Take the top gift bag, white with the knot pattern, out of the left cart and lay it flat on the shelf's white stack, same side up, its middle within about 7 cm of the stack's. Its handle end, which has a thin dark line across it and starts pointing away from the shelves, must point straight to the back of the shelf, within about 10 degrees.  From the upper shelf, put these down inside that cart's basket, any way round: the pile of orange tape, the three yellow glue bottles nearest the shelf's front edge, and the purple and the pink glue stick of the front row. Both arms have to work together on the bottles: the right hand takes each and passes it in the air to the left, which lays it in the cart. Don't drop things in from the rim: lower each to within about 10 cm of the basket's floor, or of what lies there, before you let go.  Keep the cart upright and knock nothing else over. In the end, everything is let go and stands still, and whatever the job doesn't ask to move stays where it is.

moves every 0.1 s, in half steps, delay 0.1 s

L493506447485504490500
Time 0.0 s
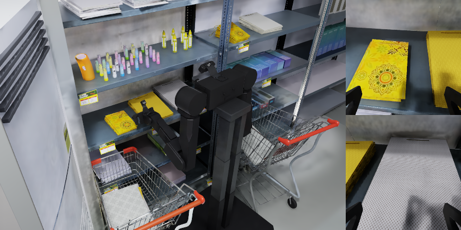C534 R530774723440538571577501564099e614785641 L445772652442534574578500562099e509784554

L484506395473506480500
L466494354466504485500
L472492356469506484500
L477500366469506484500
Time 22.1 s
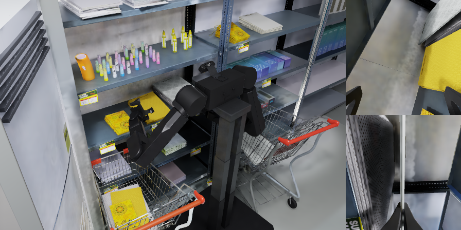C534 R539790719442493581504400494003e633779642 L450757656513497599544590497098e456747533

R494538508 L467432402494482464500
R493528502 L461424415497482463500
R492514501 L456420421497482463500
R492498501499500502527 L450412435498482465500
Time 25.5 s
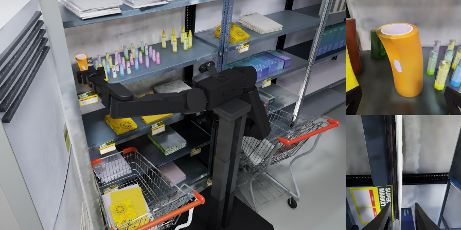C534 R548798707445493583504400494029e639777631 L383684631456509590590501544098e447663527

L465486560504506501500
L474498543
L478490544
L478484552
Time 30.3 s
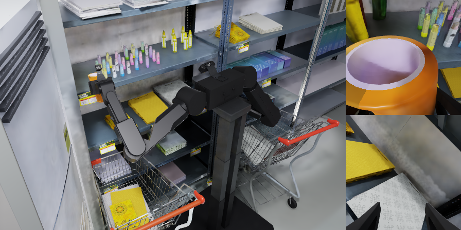C534 R541751698413507550534436569054e655764652 L404691597459538583590500544071e461716504

R479360506475490523500 L531648460467500483490e550566484
R478362508475492523500 L531644460469500484490
R475356508472494524500 L530642458468500486490
R474350512469494521500 L532644456466500485490
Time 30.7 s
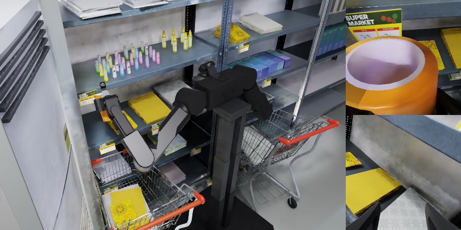C534 R536728699410508542536461585054e647763668 L410717589464557574590500544071e470729501

R471338510469494524500 L531644453467498483490e552496463
R471338510467496524500 L533644452467500483490e549482460
R463360519470498520500 L533648445463502482490
R460378532477504515500 L528642442469500481490
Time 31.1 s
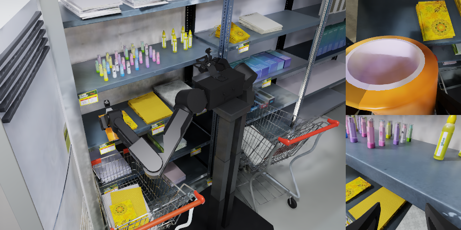C534 R532702704409510540539490592055e625759691 L415742580469574560590501544071e479731496

R458420569480514502500 L523650436467498480490
R452442601485522493500 L522654427467496480490e525482479
R449466617484528484500e466404571 L523650426468498479490e517482483
R448464618486528486500e477392567 L524652418466500479490
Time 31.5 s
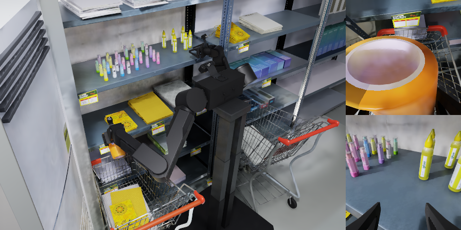C534 R526687717414516549550501587055e605747707 L419766571476585546590502543071e485732493

R458468621490530478500 L519650425470498483490
R461468627488534480500 L523654426470496483490
R470478576491518489500 L525658432470496486490
R480490530494504498500e507450519 L522654440473498488490
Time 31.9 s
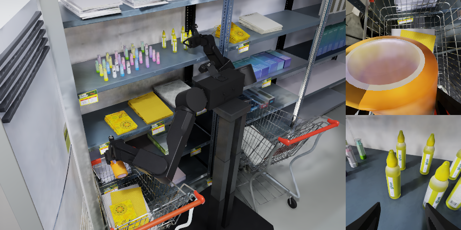C534 R519682739429529564567498575055e601730717 L421792559482594530590504543071e485733493

R487498500e522460514 L516648453478498492490
R500494503 L510648457477496496490
R506478502 L515652460478496498490
R497482497e514466509 L518656463478498498490
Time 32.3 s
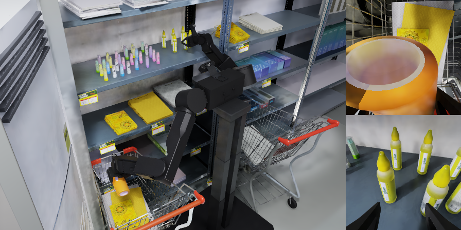C534 R517684741430532564567500574055e603724719 L422819552482597516590510542071e484741499

R497488497e522460511 L518654463478496498490
R504496501 L515652460478496498490
R504500501 L519652459478498498490
L520654454476496498490
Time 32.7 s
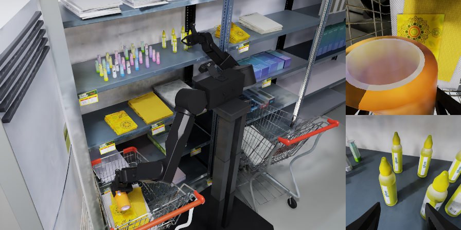C534 R517682741430531564567499574055e605720720 L422847549478597507590517540071e482753510

Re523464506 L522640456478496495490
Re528458508 L523626460482496493490
R509496505505504497500 L518602457485496496490
L517590454487496494490
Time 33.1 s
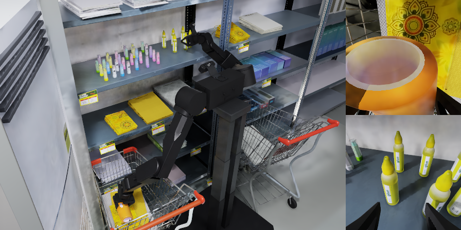C534 R517682741429532563567499575055e608717721 L423871549477597500589521540071e477763527

R496502499 L519554453487498494490
R496504499e510482503 L519524453487496494490
R497502497e510482503 L518510460490500497490
L517506462490502497490
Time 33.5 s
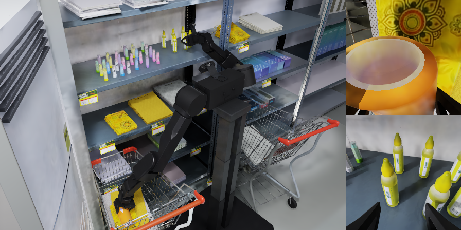C534 R516682740429531563567500575055e608716721 L424879548478598498589521542071e472766539

R506498505 L515506466493502496490
L513506469493504496490
L510504472494502498490
L506502477
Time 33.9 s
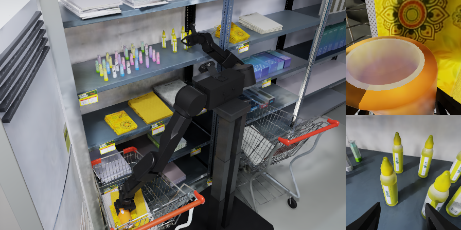C534 R517682741430531564567500574055e609714721 L425880545479598496589521540071e472766539

L502498488
L501498490
L501498490
hold
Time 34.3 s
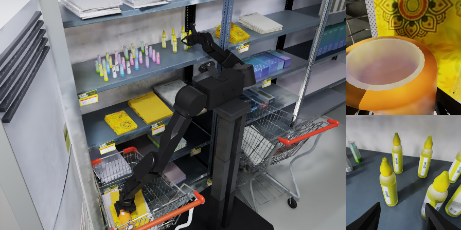C534 R517682741429531564567500574055e610714721 L425880543479598495589521540071e472766538

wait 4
L499500504
hold
hold
hold
R469516500 L499500502500500500525
R436530501 L499500502500500500525
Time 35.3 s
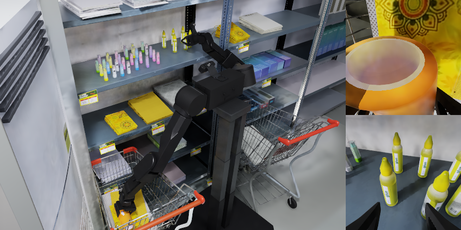C534 R517682741430530564567499574055e609714721 L425880543479598495589521540071e472765537

R419540510 L502452501500500500523
R441530508494496498500 L504442501500500500505
R457530526494500498500 L502398504505506504500
R454528537 L499368520509502502466
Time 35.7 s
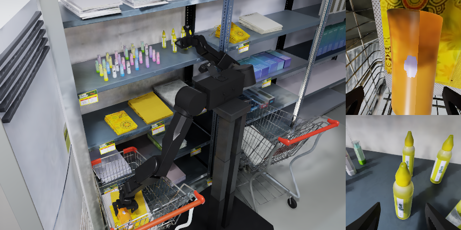C534 R506685742428529563566499575055e601716721 L427873540481598491589521541093e477762526

R443538543494502498500e462508499 L490344536516508506466
R457532524494500498500 L485336542522510505478
R479520509 L485342542526508503500
R490502499 L488348542526506501500
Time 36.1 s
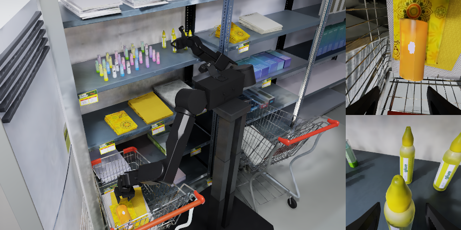C534 R500690748430531564567499574055e598717721 L427845543482598501589516542057e484750506

R491502498 L492350535524506499500
R491502498499498502460 L491354532524508502500
R491502498499498502460 L493358530524508502500
R491502498497500500460 L506370539527508499500
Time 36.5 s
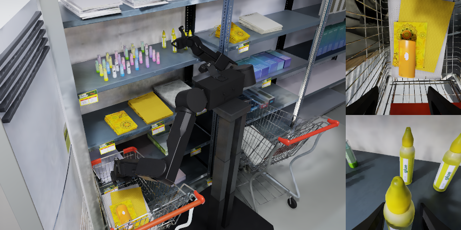C534 R499690748429530564567499574035e598717721 L426817550485597519591506542058e486738496

R494504498497500500473 L514378546528512500500
R505474491500498500473 L532392558531516500500
R517448483500498500473 L541402563533518501500
R536440451506492508490 L557414579538524501500
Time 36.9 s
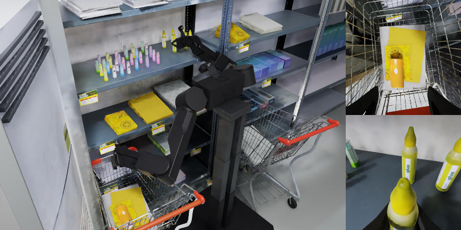C534 R499689747429533563566500575027e597716721 L430794561489591540594497534058e489730491

R555450426511484515490 L567424585543526502500
R573478391513476516490 L578436591544526500500
R585500383511474515490 L582442592545526499500
R582506371513470516490 L581440599547530500500
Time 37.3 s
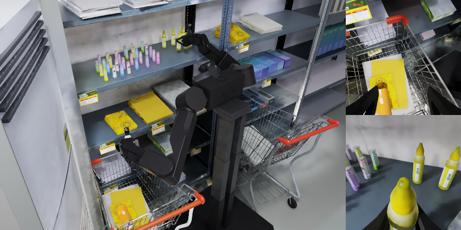C534 R508681733420523555557502582027e604717721 L442779577498576565599491513058e492731490

R584496369516470518490 L580436607548530501500
R577504371513470516490 L580434607548528501500
R570514376513472513490e552560466 L582434605550530500500
R533546386509470508490e528576461 L582434605550530500500
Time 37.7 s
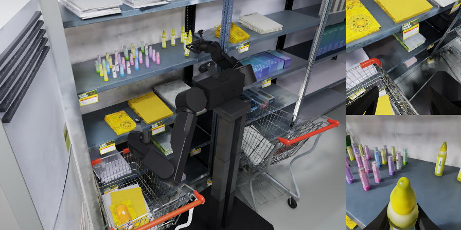C534 R521681709408510539539502592027e616727716 L458767597514552584599491489058e493740494

R499574395503468505490 L577434604547528500500
R467604399497466497490 L574440601544526500500
R455616402497464495490 L570446598541524501500
R448618407498466490490 L561454598535520496500
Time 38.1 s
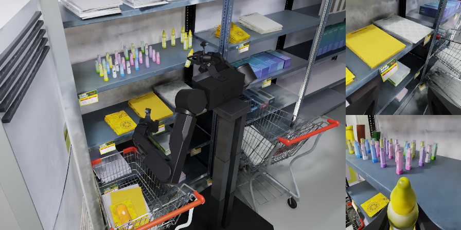C534 R519694690402505519519499598027e619741709 L473756616531525592595497469058e490753506

R444618414496470486490e479576451 L557460600532518493500
R437606416496472486490e457570458 L551464598528514492500
R433602421493474484490 L545468595525512489500
R429596422498476480490 L524484559515506494500
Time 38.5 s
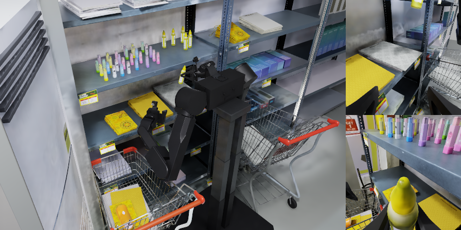C534 R508714671401512497496498600027e613754701 L485748634543505590590500457058e488766522

R425590427500478479490 L502496528505502497500
R419586419499478476490 L488508508
R415582421503480474490e398528472 L488508505
R445544451502486486490e433516483 L488506505
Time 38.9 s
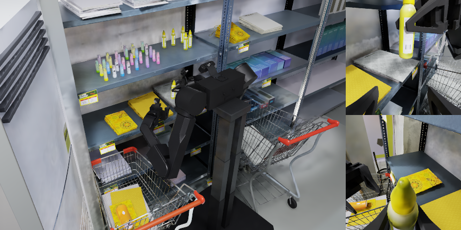C534 R494732656405527481480499598027e600760697 L488746639545500589589501455058e488771529

R476514485 L488504505
R501504511 L492502504
R505500509 L495500503
R505498509
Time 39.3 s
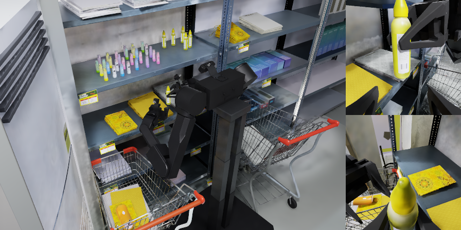C534 R488736651408531477476501597027e592762694 L487747639545500590590500455058e488771529

R503498505
hold
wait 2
L516498534
L532498568
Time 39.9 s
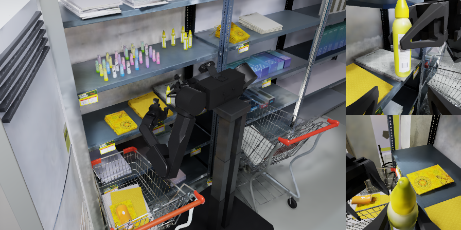C534 R488736652408531478477500597027e592761695 L486748640544501590590500456058e488771531

L549492588
L553492586
L533498551
L516496518
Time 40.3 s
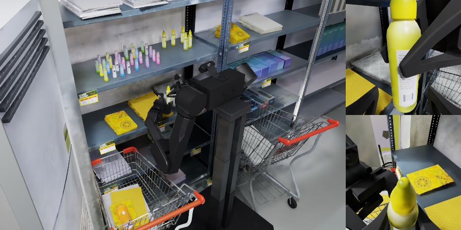C534 R488736652408531478477500597027e592761695 L493747655544500590590501456058e489777544

L503504500
L500504497
L500504497500498500460
L501504498499498502460
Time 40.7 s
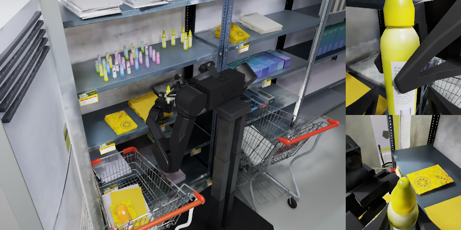C534 R488736652408531478477500597027e592761695 L494746656545499589589501455052e490778547

L503506500497500500460
L504500498500500500472
L503500497500500500473
L503500497500500500473
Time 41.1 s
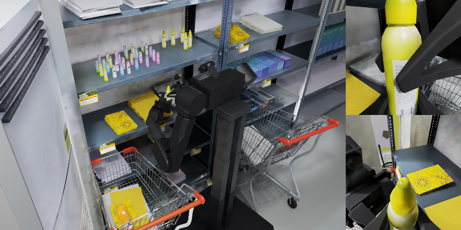C534 R488736652408532478477500597027e592761695 L494747657544500590590501456027e490778547

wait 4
R500500500500500500528
R500500500500500500528
R500500500500500500526
R500502500500500500507 L500496500
L499494502
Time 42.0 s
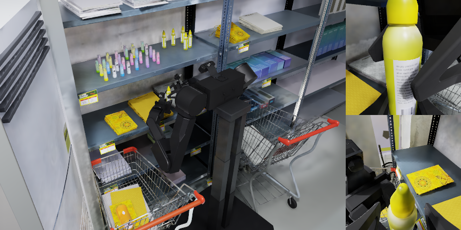C534 R488736652408531477476500597054e593761695 L494747656544501590590500456027e490778547

L499496502
L500494503
R535492511 L499496502
R568480518
R588464535502506504500 L468512455489492504490
R585460535499508507500 L438526409477486509490
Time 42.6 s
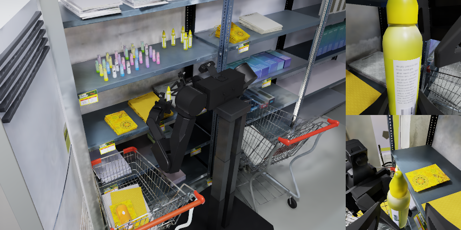C534 R496732655407531479477499597054e600759698 L494747656544501590590500456027e490777544

R580452551497514513500 L418538374468480513490
R574442570496522520500e598492486 L421540373467480511490
R567438585498528522500e589494481 L430534384469482508490e496416374
R561438583496530520500 L432536391469482508490
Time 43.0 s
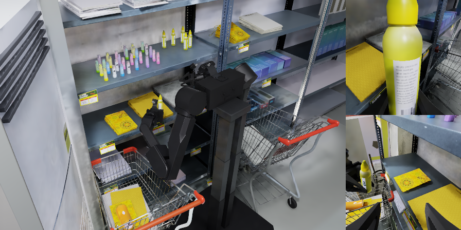C534 R511721668403520490489499599054e618754699 L479754634532522592595499468027e488766522

R562432588500534516500 L434544398468480507490
R565430591500536513500 L435548403466478503490
R566424592501536511500 L435558406462476499490
R568422593502538507500e529476506 L429566407459472499490
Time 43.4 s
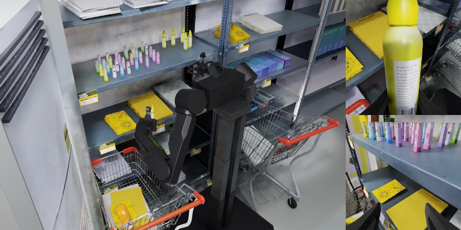C534 R523707687401509514514500599054e629750699 L467762615518543588598498481027e490752505

R562422594502540504500e508474515 L430580410457468495490
R553416592502538507500 L433586412454466493490
R536432598500538497500 L434590416453466494490
R520444613496542489500 L438588422453468494490
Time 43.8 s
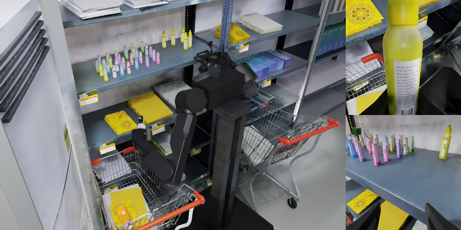C534 R535693705408508539539501592054e632742703 L455776599502567574600493503027e492744497

R496458620489540485500 L444592424454468493490
R485470623484540479500e451418558 L445598422454468493490
R481474625482540477500 L454606430457470492490
R481472625484542479500 L455608439458474494490
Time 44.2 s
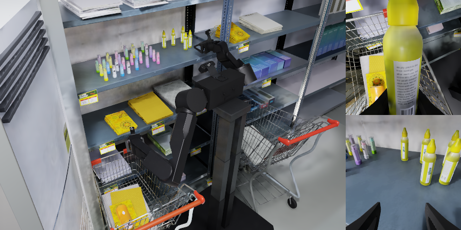C534 R536684727424521562563500577054e625728713 L444793584490587548596496527027e491743497

R486488579487526487500e484430526 L459608455468478494490
R486502532493506496500e507452511 L463612464473480498490
R495514506 L475626468477484496490
R503506505 L485632477480488496490
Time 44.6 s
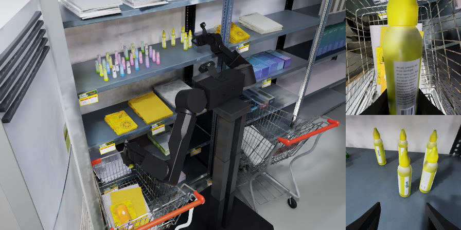C534 R534681740436531570574500567054e622715718 L437812575485596525592504539027e489748502

R496504502e512472502 L487640481481492497490
R494504500e517464501 L492646488484494497490
R504502501 L496656486484494497490
L497660485483496499490
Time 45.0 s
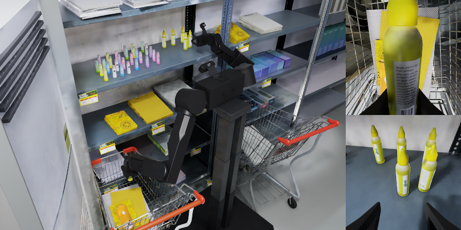C534 R534682741437532571574500567054e624711718 L434838573482597515591511540027e486757512

R497500497 L500662482481496497490
R496502499e514468502 L500660482481494497490
R497504497e517462501 L501644480484494497490
R507500501 L506630477485494496490
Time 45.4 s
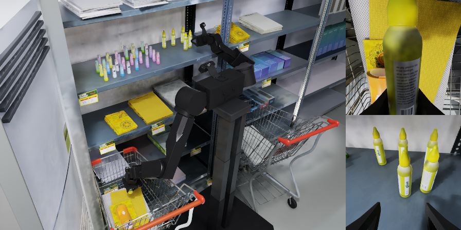C534 R533682740436531570574501568054e625710718 L432866574479598507591516539027e482767528

R503498503 L508610472487496494490
L509596474490494494490
Re508478499 L508556475491494495490
Re508478499 L512528473490496494490
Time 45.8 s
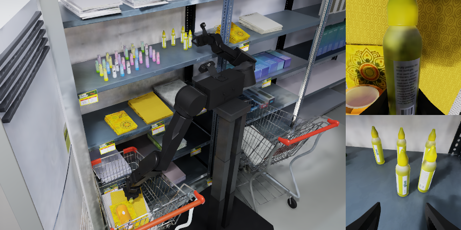C534 R534682740436531570574500567054e627707718 L431884574479598504590517540027e476771547

R506498502 L508510478494500498490
L503504487
L500502494
L501502496
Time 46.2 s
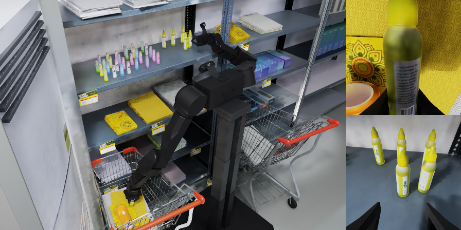C534 R534682740436531571574500567054e628705718 L433886571481598502590517540027e474771551

L500502494
L500500494
L500500494
hold
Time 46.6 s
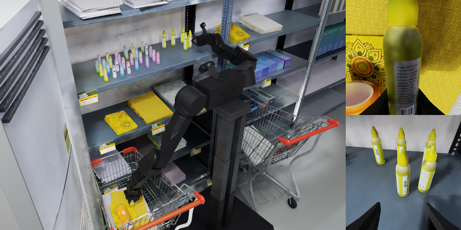C534 R534682740436531571574500567054e628705718 L433886571481598501590517540027e474771551

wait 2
R484506516500500500490 L499500502500500500515
R471514531500502500489 L499500502500500500515
R461524540497502500494 L501454498498498499514
R467522530 L504442498
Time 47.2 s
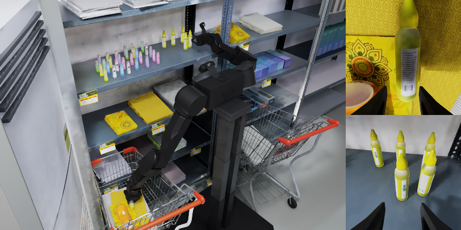C534 R532681743436529572574499567043e627705718 L433886570482598499590517540039e475771549

R468524528 L502396507509504505500
R466528534 L505364507510504503520
R455536541493500496500 L501338517515504504520
R454542540493498496500 L501320524522506505512
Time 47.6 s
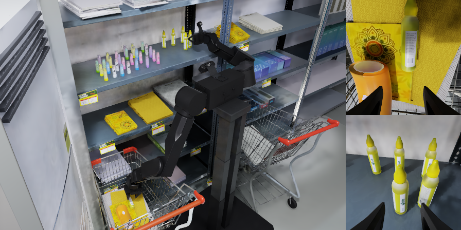C534 R528682749436527572575499567043e623706719 L435870568484599497590516541053e482768530

R458540541494500498500 L502312525526506503500
R461540540491502498500 L505314519527508502500
R459540539493500496500 L503324521527508505500
R468534525494500498500 L505344519524508502500
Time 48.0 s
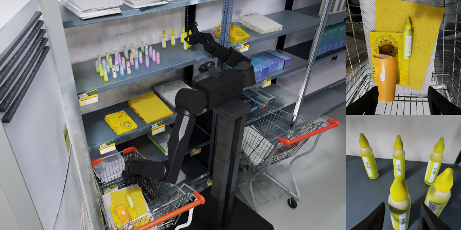C534 R521685755436528572574499567043e619708720 L436838571485598511590509543059e487757511

R484528513494502498500 L513354519523508501500
R489522504 L517366520524510502500
R489522501 L525374526527514502500
R489520501496498499460 L537386534530518502500
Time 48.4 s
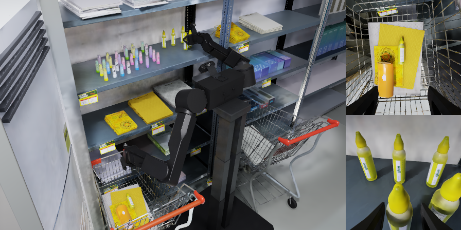C534 R520686757436529572574499567043e617708721 L437812576487595529592501540059e489748501

R489520501496498499460 L540388539534520503500
R492516501496500499470 L551396551538524501500
R496514502497500497473 L556402555540528502500
R503484490498498499473 L564410564544532503500
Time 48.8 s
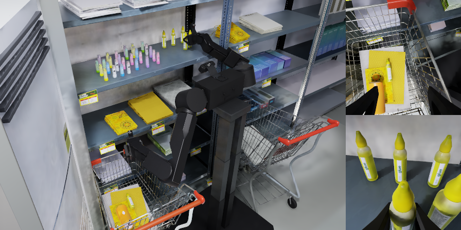C534 R519687758436529571574500567027e616709721 L445792585492584553596492526059e492743496

R511456481498498499473 L567418564544532503500
R525450440505488507490 L569426563544530500500
R537452406511480515490 L568426565544530500500
R557460370519472518490 L567422569547530500500
